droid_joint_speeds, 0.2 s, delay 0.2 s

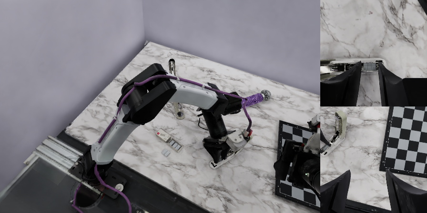R joints 25 50 49 -42 8 7, 234 -209 195, 71 20 -68, 27 -96 1, 59. L joints -40 127 92 -50 53 76, 252 -49 42, -48 -64 -60, -84 52 12, 29. Camera -111 -6 726, 54 29 -79, 47 -88 -1

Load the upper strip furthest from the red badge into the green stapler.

[0.00, 0.00, 0.00, 0.00, 0.00, 0.00, 0.29, 0.14, -0.82, -0.65, 0.19, -0.04, -0.11, 0.66]
